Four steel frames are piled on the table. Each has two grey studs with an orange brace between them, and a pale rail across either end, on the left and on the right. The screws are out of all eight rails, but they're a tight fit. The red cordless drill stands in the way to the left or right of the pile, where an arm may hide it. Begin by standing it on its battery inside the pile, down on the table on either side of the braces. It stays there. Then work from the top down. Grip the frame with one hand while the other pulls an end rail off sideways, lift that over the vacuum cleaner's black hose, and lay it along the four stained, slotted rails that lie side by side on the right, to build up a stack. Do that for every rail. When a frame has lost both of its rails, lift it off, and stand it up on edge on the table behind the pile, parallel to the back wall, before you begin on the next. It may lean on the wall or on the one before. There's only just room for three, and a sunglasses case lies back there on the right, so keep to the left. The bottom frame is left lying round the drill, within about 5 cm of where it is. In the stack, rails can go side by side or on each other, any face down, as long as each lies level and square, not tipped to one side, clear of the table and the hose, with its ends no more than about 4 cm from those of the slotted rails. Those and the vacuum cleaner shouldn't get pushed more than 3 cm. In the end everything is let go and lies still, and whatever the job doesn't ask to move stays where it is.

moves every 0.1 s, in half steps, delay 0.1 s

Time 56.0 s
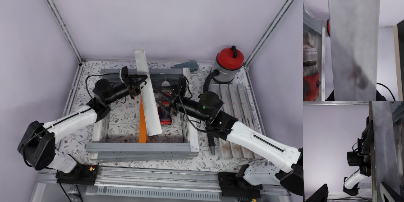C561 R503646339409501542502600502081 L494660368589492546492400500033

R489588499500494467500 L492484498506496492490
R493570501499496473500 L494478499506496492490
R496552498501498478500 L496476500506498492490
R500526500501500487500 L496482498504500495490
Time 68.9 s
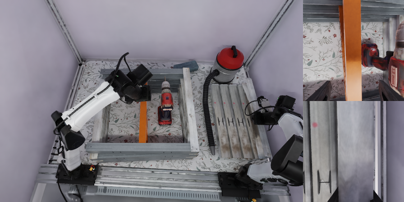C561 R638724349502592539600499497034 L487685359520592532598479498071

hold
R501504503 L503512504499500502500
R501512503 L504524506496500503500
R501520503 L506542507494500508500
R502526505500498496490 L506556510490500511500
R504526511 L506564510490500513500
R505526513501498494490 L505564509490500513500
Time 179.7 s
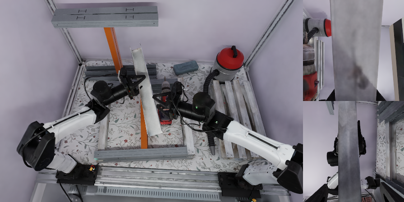C561 R502659339409516539518598502081 L493659367588489545488401499033

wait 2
L510496487500504500490
L520496476500506500490
L536498457500512500490
L548498441500516500490
L551496433501520498490
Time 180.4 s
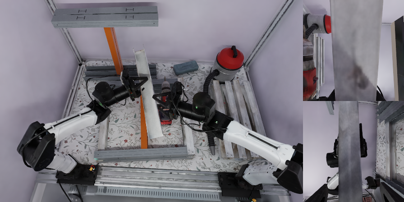C561 R502659339409516539518598502081 L496659363590489541488401500033

L549496433501520498490
L539496445501516498490
L533496454503512499490
R501498498500500500489 L516496475501506498490
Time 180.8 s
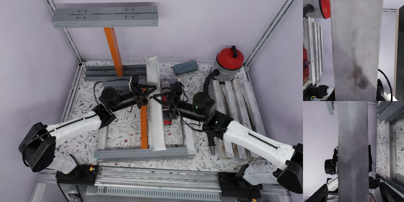C561 R502659339409516539518598502081 L505659352595489531488401501033

R501498498500500500489 L507496490
R500498500500500500493 L497496501
L496496505
L496496505
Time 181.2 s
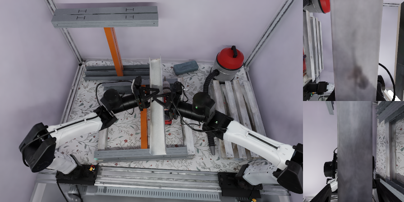C561 R502659339409516539518598502071 L507659349595489528489401502033

L496496505
R500498500502500501460 L496496505
R500496500502500501460 L496496503
R500496500502500501460 L496496503
R500498500500500500475 L496496503
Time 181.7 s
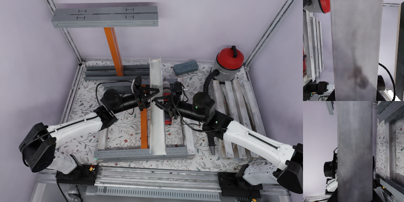C561 R502659339409516539518598502035 L507659349595490528489401502033

R500498500500500500475 L496496503
R500498500500500500476 L496496503
L496496503501498498539
L496496503501498498539
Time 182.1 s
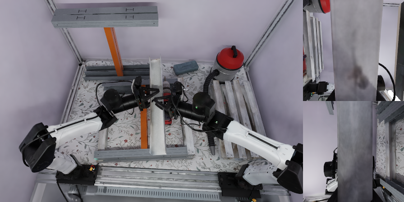C561 R502659339409516539518598501035 L507659349595489528488401502035

L496498503500498500533
R498486499505500504490 L499510502
R498482499506500505490 L501514503497500505500
R497482501505500504490 L501514503497500505500
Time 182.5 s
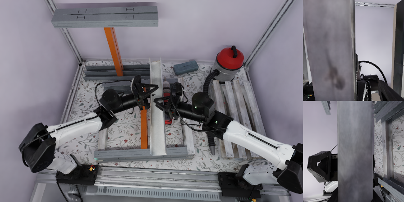C561 R503661339410519538521598500035 L507657349595486529485401500069

R499482502505500504490 L501514503497500505500
R514484502505500504490 L486516498497500505500
R531484504505500504490 L470518493497500505500
R560486504504500500490 L446526483498502510505
R589492504504500495490 L427538477499502513505
R601500501503500493490 L426544474497504516500
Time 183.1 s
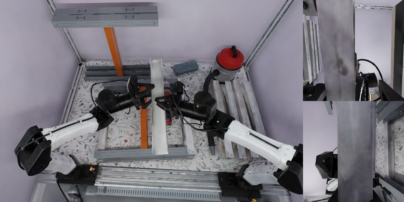C561 R505659340409517539519598501034 L501656349594486531486401499072

R602512495502498481490 L448556478496506527500
R595522487499494473490 L474572485494508537500
R587532484498492466490 L490586493490510544500
R591536485498494462490 L499590497488508545500
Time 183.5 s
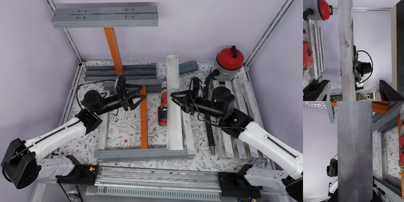C561 R521657343412521543524597501034 L491656347594491532492400497073

R594528484500494458490 L501576498490508544500
R585516483501492461490 L502556496494508537500
R588510482501492461490 L499550497495508533500
R592514479502492459490 L499552497495508533500
